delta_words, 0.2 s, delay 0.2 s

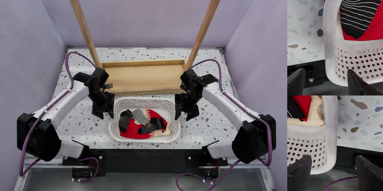R 191 741 288, -19 98 -4, 98 19 -2, 51. L -176 741 296, 20 98 -4, 98 -20 -1, 50. Camera 859, 0 88 48, 100 0 0

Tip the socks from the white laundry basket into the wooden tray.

R left 10 down 41 near 1 tipnear 6 ccw 1 close 1 L right 10 down 42 away 1 tipnear 7 cw 2 close 1
